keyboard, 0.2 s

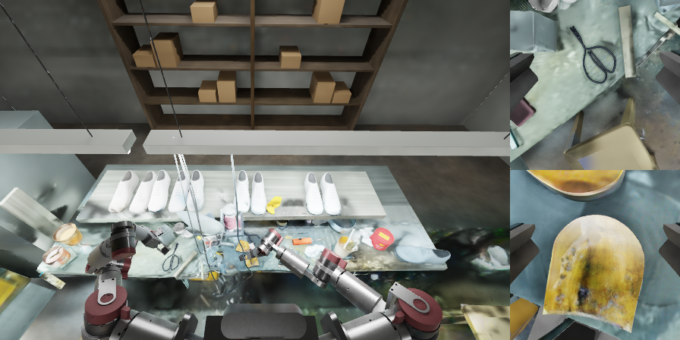R -17 1264 491, -18 94 30, 92 5 38, 81. L -434 991 440, 2 96 27, 75 17 -64, 82. Camera 1292, 1 73 68, 100 -1 0

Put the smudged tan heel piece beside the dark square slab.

R> a1 f10 s1
